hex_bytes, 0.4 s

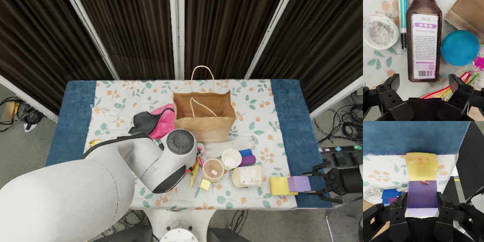R 426 764 72, -68 73 0, 1 0 -100, 45. L -17 808 146, 0 100 0, 84 0 55, 80. Camera 874, -3 92 38, 100 3 0

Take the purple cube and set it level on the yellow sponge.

87A7EF874800800800B377FF8068EA8008008000EA
